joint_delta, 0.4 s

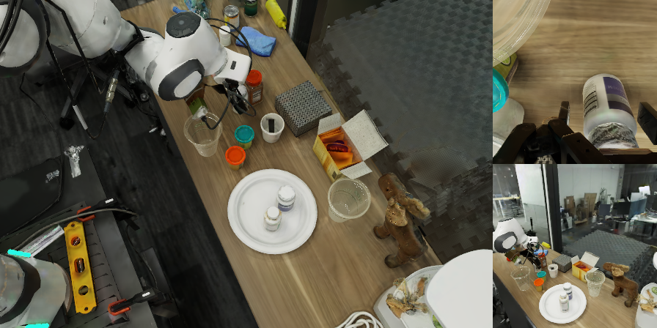R joints 52 50 -23 -111 24 170 14, 604 286 44, 31 -2 -95, 0 100 -2, 64. Camera 364 -270 948, 18 38 -91, 90 -43 0

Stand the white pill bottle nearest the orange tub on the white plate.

R491499513499517519483453
